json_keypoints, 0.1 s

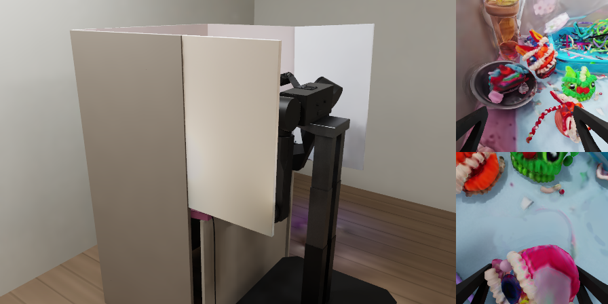R 438 -13 38, 32 32 -89, 70 -72 -1, 87. L 444 222 119, 92 -2 -38, -2 -100 1, 99. Camera -660 1460 798, 55 -76 -34, -81 -58 0
{"right": {"points": [400.5, -51.5, 145.7, 401.1, 25.3, 39.0, 475.7, -51.6, 37.9]}, "left": {"points": [333.4, 225.0, 164.9, 443.0, 162.9, 119.4, 445.3, 281.8, 118.0]}}

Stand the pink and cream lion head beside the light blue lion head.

{"right": {"points": [390.6, -67.8, 149.1, 396.6, 7.5, 42.9, 466.2, -67.0, 43.0]}}
